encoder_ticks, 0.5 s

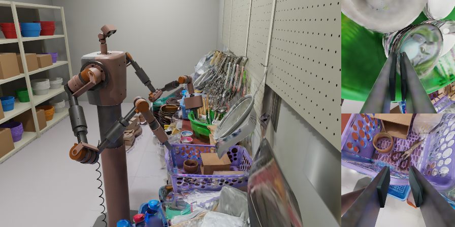R joints 124 -48 -97 -112 55 104 4, 445 -403 214, 46 18 -87, 38 -93 0, 26. L joints -124 -86 124 -92 -27 97 -103, 585 216 145, 22 -26 -94, 85 -42 32, 4. Camera 573 -1559 819, -10 93 -34, 99 10 0
3464,1498,943,769,2675,3231,2093,26,641,1072,3457,1003,1736,3155,880,4

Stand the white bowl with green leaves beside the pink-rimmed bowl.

3464,1498,943,769,2675,3231,2093,26,609,1069,3450,998,1719,3190,873,0
